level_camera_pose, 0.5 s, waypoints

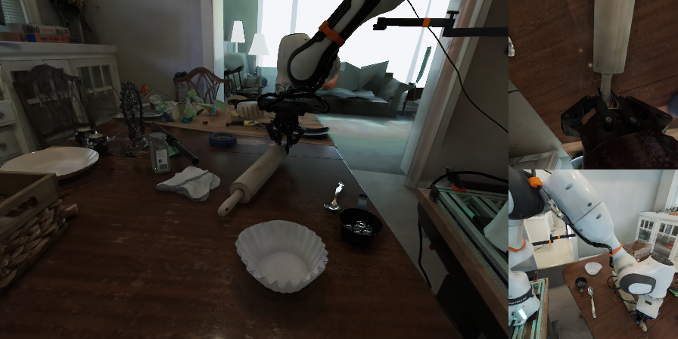R 112 303 823, 0 100 -1, -91 1 41, 24. Camera 334, 2 42 91, 100 -5 0
R528576456500600499409501541024

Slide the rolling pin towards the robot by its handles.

R528576456500600500409500540000
